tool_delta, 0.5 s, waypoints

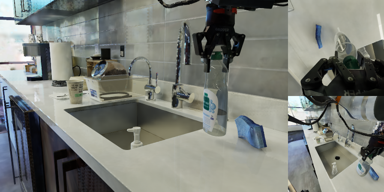R 194 49 632, -1 100 1, -98 -1 -19, 51. Camera 431, 0 19 98, 100 0 0

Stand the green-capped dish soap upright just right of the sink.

R566580497501501498460
